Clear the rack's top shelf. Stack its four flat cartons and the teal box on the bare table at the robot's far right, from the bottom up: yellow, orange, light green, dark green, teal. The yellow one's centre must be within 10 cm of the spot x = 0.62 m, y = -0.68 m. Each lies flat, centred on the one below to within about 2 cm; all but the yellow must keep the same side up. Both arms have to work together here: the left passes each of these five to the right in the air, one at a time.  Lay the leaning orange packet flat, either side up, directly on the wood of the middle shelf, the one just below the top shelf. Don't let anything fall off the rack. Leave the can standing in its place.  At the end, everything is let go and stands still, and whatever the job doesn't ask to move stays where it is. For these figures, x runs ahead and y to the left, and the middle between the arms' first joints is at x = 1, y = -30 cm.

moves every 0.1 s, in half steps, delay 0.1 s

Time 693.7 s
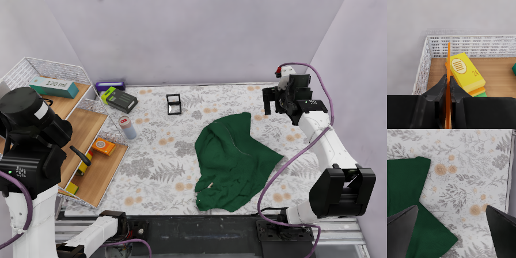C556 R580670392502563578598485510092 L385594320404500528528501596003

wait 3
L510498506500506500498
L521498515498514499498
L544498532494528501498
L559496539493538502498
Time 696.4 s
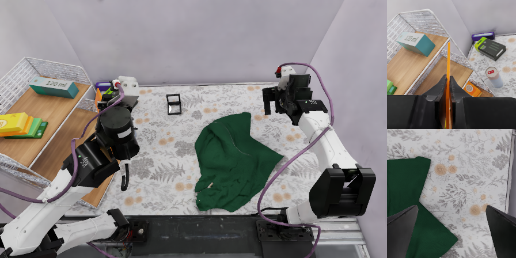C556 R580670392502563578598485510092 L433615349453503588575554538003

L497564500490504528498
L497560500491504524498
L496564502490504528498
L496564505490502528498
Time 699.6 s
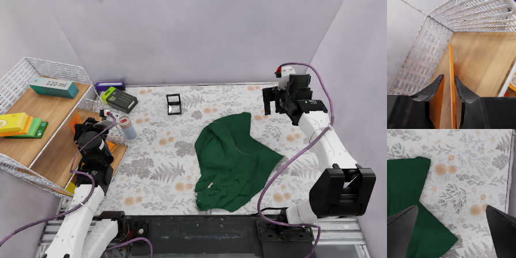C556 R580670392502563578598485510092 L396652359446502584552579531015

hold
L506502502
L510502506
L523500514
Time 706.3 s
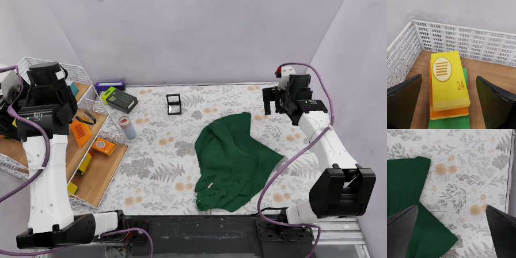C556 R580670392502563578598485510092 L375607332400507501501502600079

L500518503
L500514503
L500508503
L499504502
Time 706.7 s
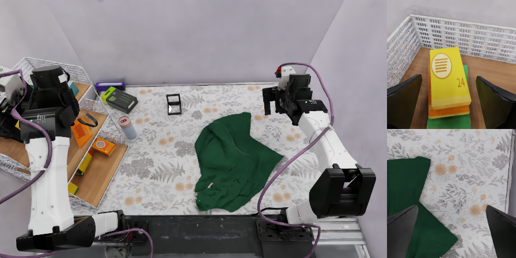C556 R580670392502563578598485510092 L375609332400507501501502600079

hold
hold
hold
hold
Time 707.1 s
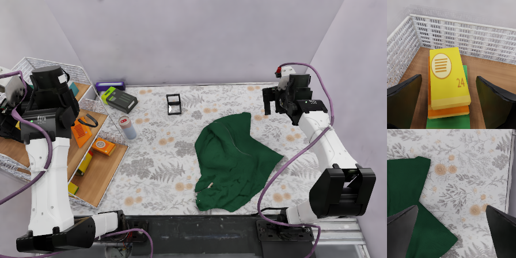C556 R580670392502563578598485510092 L375609332400507501501501600079

hold
L500502503
L500502503
hold
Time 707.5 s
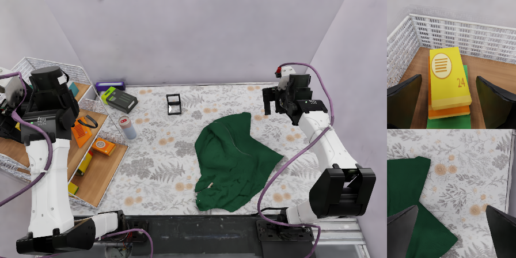C556 R580670392502563578598485510092 L375610332400507502502501600079

hold
L500500500500500500460
L500500500500500500460
L500500500500500500460
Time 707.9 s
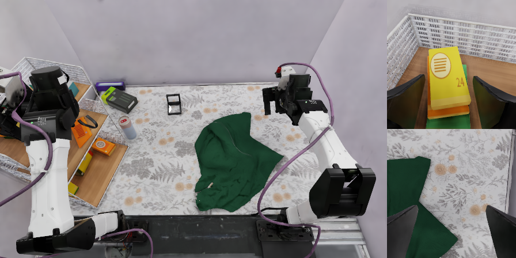C556 R580670392502563578598485510092 L375610333400507503503501600059

L500500500499500502460
L500500500499500502460
L500498500500500500460
R491500498502494501500 L500492500
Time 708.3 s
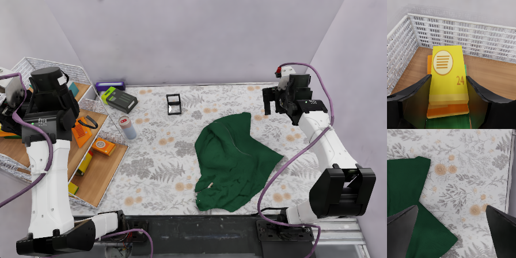C556 R580670392502563578598485510092 L375610333400507503503501600048

R483500499503488503500 L500484500
R464500496507474504500 L504466501500508500490
R448500493510462506500 L509452502500516500490
R437494491515452510500 L529452509500532500490
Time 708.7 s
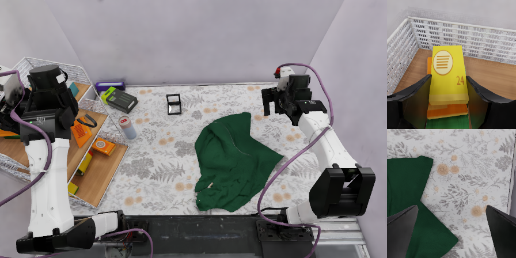C556 R578671392498563577598486514092 L375608333400507504504502600048

R430482494519446511500 L548454517503542500490
R426474495523444514500 L570464525504552501490
R421474494523442514500 L584472531506556499490
R421478491520442517500 L588478532506556499490
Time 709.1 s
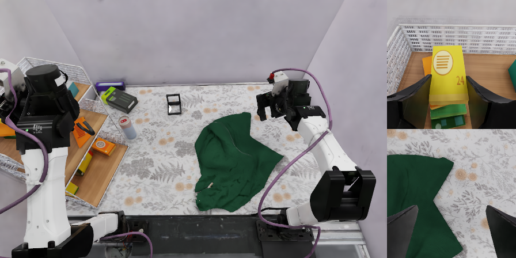C556 R570672391478559577593490534092 L382604335403508522523504597048

R420478490517440517500 L590488536504554498490
R421478489517440517500 L590494539500552500490
R419480487516440518500 L590498539500552500490
R422488487513440519500 L589500537497552500490
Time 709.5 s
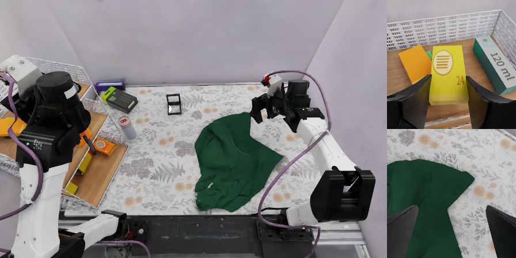C556 R560670390455552573583494556092 L396601340413507549549500587048

R422496487509440520500 L590502536497552500490
R421500486505438519500 L590502536500552500490
R419494485505438519500 L588506535500554500490
R411478472507438516500 L578514529500552500490
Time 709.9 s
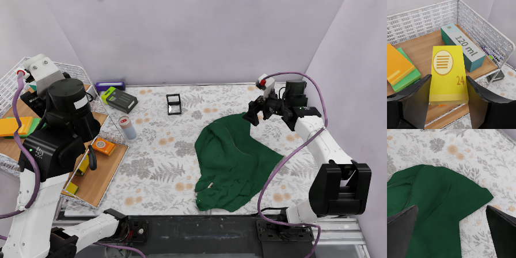C556 R551671389434546560567499574092 L409602345429508570570502572048

R404466456506440515500 L569518521504552498490
R415470452504450511500 L552514515505542497490
R418472445501454508500 L549512513505540497490
R422478443498456506500 L551508514507540495490
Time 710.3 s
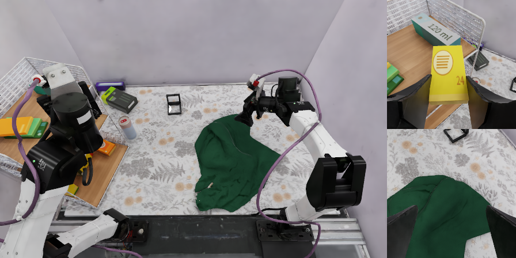C556 R539668386420540544548499588092 L416606346445509583583504555048

R422480440495458503500 L552512515507542495490
R416478435495454503500 L558518517505544497490
R417478434495456503500 L561518517505546497490
R425480434492458504500 L558512515507544495490
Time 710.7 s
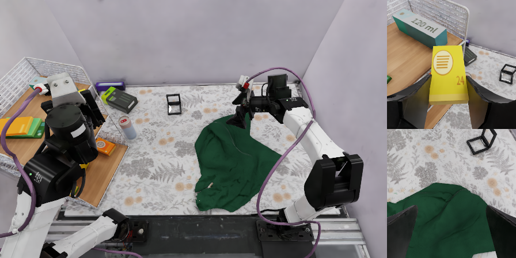C556 R528664379413540529531497595092 L421610346459509591591503541048

R421480432492456504500 L557510513507544495490
R423480430492456504500 L557508513508546494490
R426482433492458504500 L555508512509544495490
R424482429492458504500 L556508511509544495490
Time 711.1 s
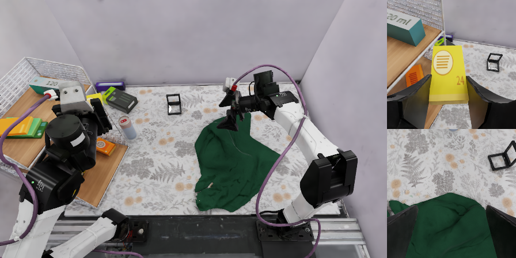C556 R516661372409540513513497599092 L427615346476511597597503524048

R424480429490456502500 L559506510509546495490
R427480431490458502500 L558502509509544495490
R428478430490458502500 L558502509509546495490
R429480425489458501500 L563502509511548493490
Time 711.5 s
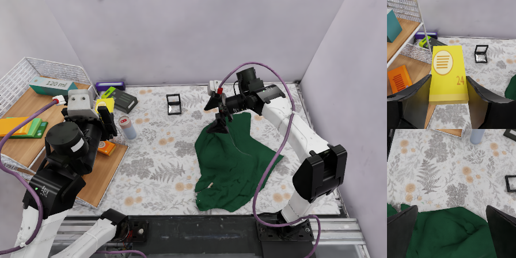C556 R504657365409540496494496600092 L432620347493512599600503507048

R435482428489460501500 L560500509512548495490
R441482433487462503500 L567502507512552495490
R452488436486466501500 L574502505514558493490
R471492450486476501500 L577506499514564493490
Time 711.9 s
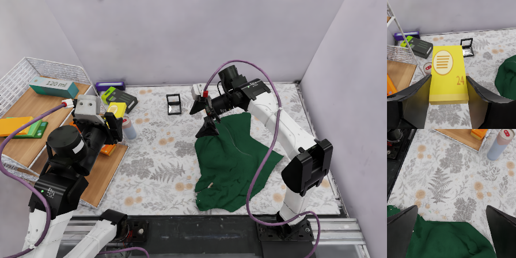C556 R494654358411541480477496597092 L437626348511514598599501489048

R488496461487484503500 L578508494515568494490
R499498470487490503500 L577508489515570494490
R501496477489492504500 L581508484517572496490
R501494477489492504500 L582508480517572496490
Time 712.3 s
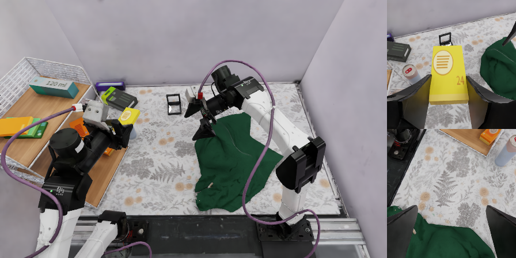C556 R491654355413541475471497596092 L444634348534514593594498465048

R500494479489492504500 L579510477517572496490
R500494482490494502500 L576510475518572497490
R498496490493496502500 L571512474518570497490
R497498495 L569514474518570497490
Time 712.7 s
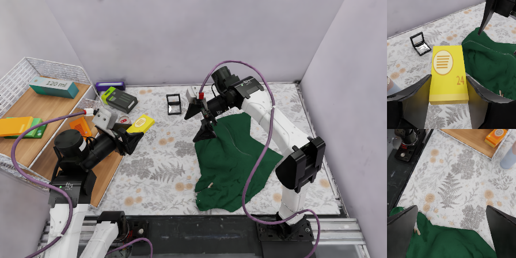C556 R491654353413540471469500595092 L453640346559513579580496441048

L566520474515570497490
L562524476513568497490
L559526476513568497490
L550518477514558499490
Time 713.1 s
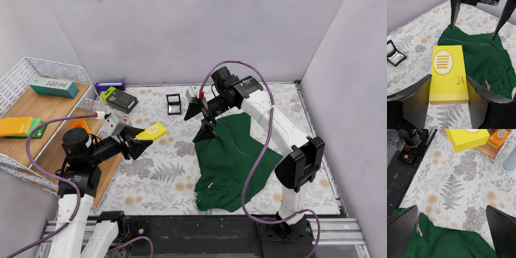C556 R491654352413539470468502595092 L461647344580511560560495420048

L542512478514550499490
R476500491500498500500 L537502484514534499490
R459502484500496500500 L536496488514524499490
R446502481 L535496493510518498490
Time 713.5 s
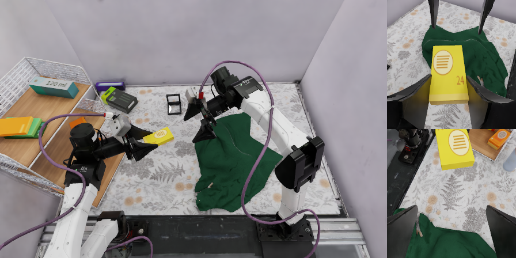C556 R490654351413538469467502594092 L465650343589509545545497411048

R458502491 L524494496507512498490
R467500501503502500500 L519496503504508498490
R475504508 L516498503
R474506507503504497500 L519500503
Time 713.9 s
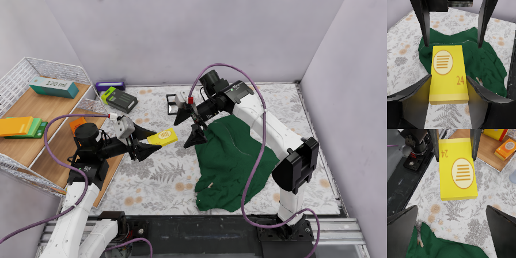C556 R483653347414537464462502593092 L468650342591508541541500409048

R474506507504504495500 L516500503
R476504506505504497500 L515500504
R480504509505506497500 L513500503
R484504510505506497500 L513500503
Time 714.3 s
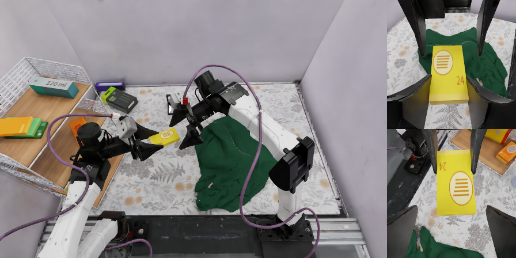C556 R479653345415537463461503592092 L469650343591508540540501408048

R481506510505506497500 L513502503
R485506511505506497500 L512500502
R488506514505506497500 L512500502
R494504516505508497500 L510498501
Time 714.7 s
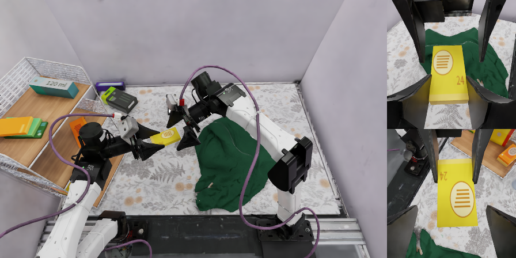C556 R477653344415537462460503592092 L470650343591508540540501408048

R497504519505508497500 L508498499
R499504517505508497500 L508498499
R497504516505506497500 L508498499
R498504514505506497500 L506500499
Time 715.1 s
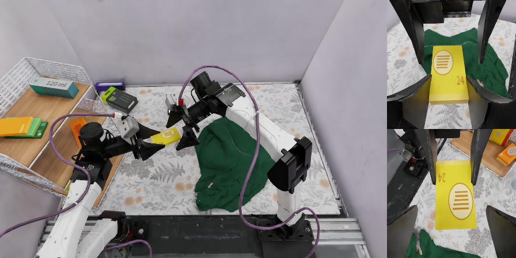C556 R477653345415537463461503592092 L471650343591507540540501408048

R498502512504504498500
R499502507
hold
hold
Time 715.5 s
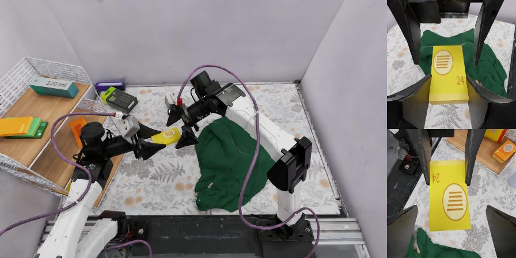C556 R476654346415539466463501593092 L471650343592507539540500408048

hold
hold
R501500498499500502460
R501500498499500502460
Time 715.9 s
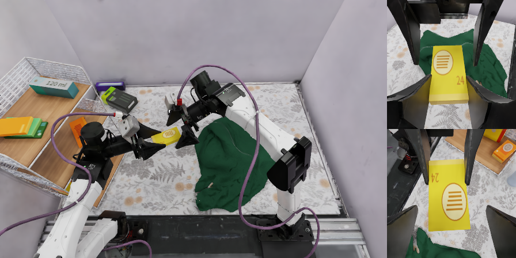C556 R476654346415539466463501593087 L471650343592507539540500408048

R501500498499500502460
R501500498500500500460 L501500496
R501500498502498501460 L502500494
R501500498502498501460 L502502494
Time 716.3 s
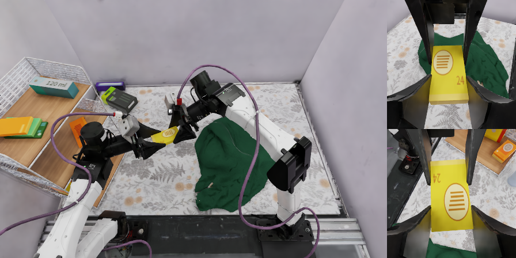C556 R476654346414539466464502593049 L471650344591507541541500409048

R501500498502500501460 L502502494
R500500497500498500460 L502502494
L502502494500502500523
L504500495500502500523
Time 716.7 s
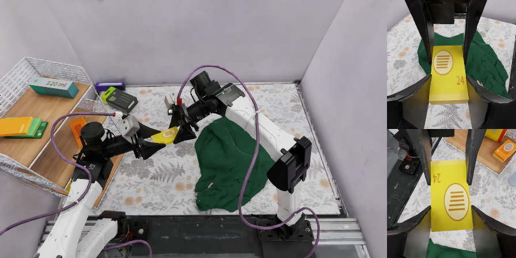C556 R476654346415539466463502593049 L471651344591507540541500409048

L503500497500502500522
hold
L498502506
L496502507
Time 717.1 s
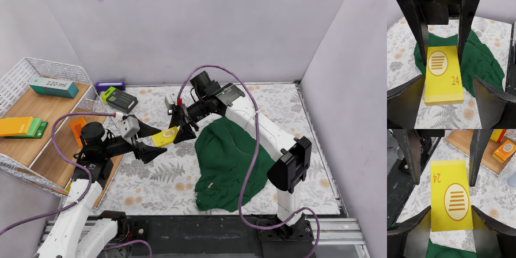C556 R476654346415539466463501593049 L472650343593507537537500407070

L496502507
R515498504500504500490 L488494505499488502500
R527500512500508500490 L479482500499482502500
R552504522498516499490 L461466496499472502516
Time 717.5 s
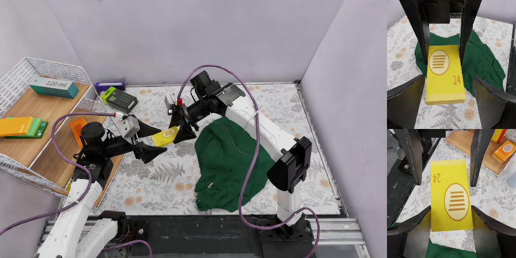C556 R476654346415539466463501593049 L472651343592507538538500408070

R575502532500524500490 L448446493500462500516
R571486528503522503490 L453444497503466500512
R571474533508524506490 L458446507501464498500
R567478538509526508490 L463458513496464499500
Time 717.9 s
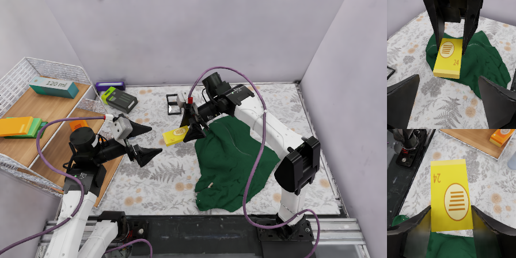C556 R486657351413540472472505596049 L466645341586506550550502414086

R575498542505530504490 L460462524493460499500
R581504552503536503490 L455458522496458499500
R579502555506536502490 L455450520501458498500
R579502555506538502490 L455450520501458498500
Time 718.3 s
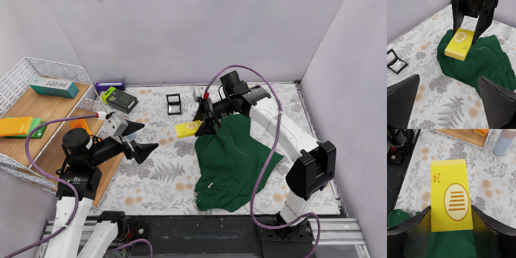C556 R497658358409539485485504599049 L462641343577508563563501422086

R556498539507528501490 L463460516501466498500
R558498540507528501490 L463458516501466498500
R561500543507530501490 L460456516501464498500
R577508548504534501490 L459448515501460498500
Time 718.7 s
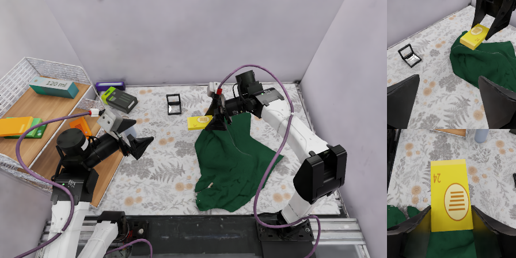C556 R506660364408539498499503600049 L457637345567508574574500433086

R565502541504530501490 L468452510504468498500
R563500543504530501490 L467454511503468497500
R562500541507530501490 L463458516503466497500
R574506546506534499490 L459450515503462497500
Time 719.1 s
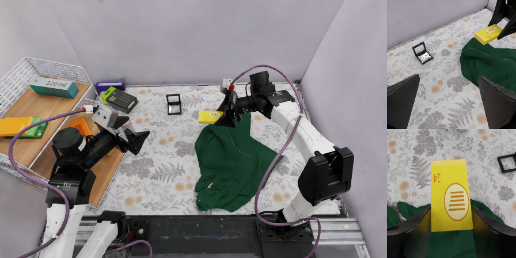C556 R516662371409539510513503599049 L453633347556509582583500444086

R563502540506530499490 L467452514504470498500
R563500543506530499490 L464456515504468498500
R563502543506530499490 L462460515501464498500
R577506548504536501490 L457454514503460497500
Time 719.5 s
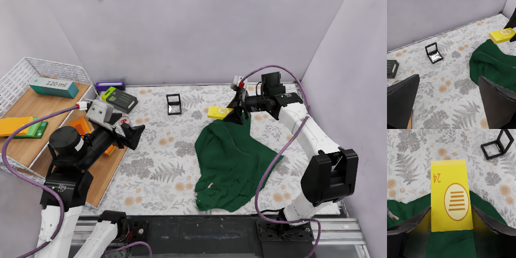C556 R525665378411540522525503597049 L450629348545508589589501455086

R566504540506530499490 L463456510503468497500
R565506541506532499490 L457458508505464497500
R562506541507530501490 L455462504504462498500
R571514549507534501490 L453458503504460498500
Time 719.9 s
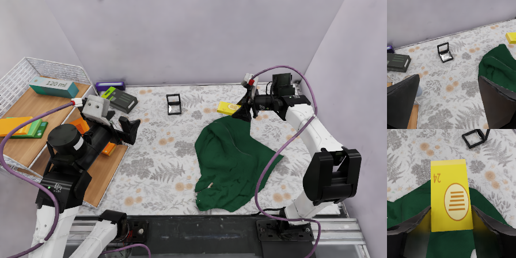C556 R535667384415540534538503592049 L446626349532509594595501467086

R560510540506530499490 L460458501505466497500
R561516543506530499490 L455458501505464497500
R558524546506530499490 L455462501504462495500
R569540552503534500490 L452458499504460495500
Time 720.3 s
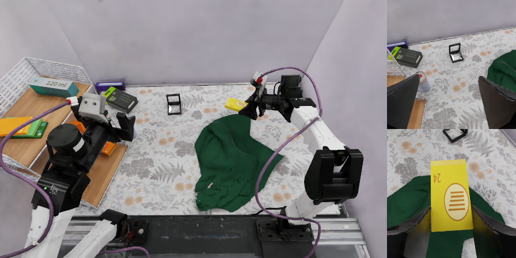C556 R543670390420539545549502587049 L442623349519509598598502480086

R561536546503530500490 L457460501505466497500
R563542550501530498490 L454460498505464497500
R563546550501530498490 L453460497505462497500
R572552557501534498490 L451456496505460497500
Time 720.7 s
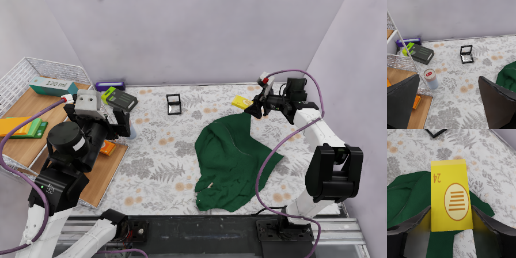C556 R551674395425539554559501581049 L438620349506509599600502494086

R561546546500530500490 L457460495507466495500
R562546547500530500490 L454462496507464495500
R564544548503532500490 L453464494507462495500
R573548556503536500490 L451458493507460495500
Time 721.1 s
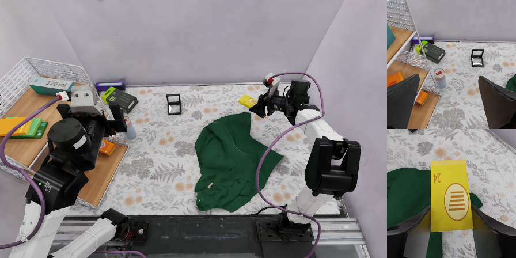C556 R559680402432540562568502573049 L433617349492509599600503508086

R564544545503530500490 L458462494507466495500
R565544547503532500490 L457464493505466497500
R567540548503532500490 L455464491505464497500
R577544554503536500490 L452460489505460497500
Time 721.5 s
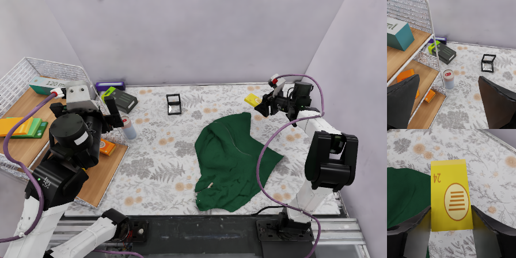C556 R567687408440540569576502565049 L429614349478508597598503522086

R565538544503532500490 L461466491504468495500
R568534546506532499490 L458468491504466495500
R570526551508534499490 L455468488504464495500
R579532558508536499490 L452464486505460497500
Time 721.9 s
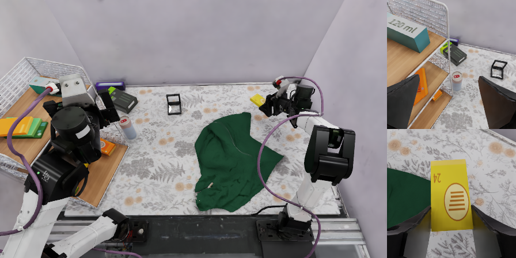C556 R575694413449542575583503555049 L425611349465508593594503535086

R568526549506532499490 L461468488505468497500
R573520553507534498490 L459472487505468497500
R575508560513534497490 L458472485505466497500
R583508572515536497490 L452466483505460497500
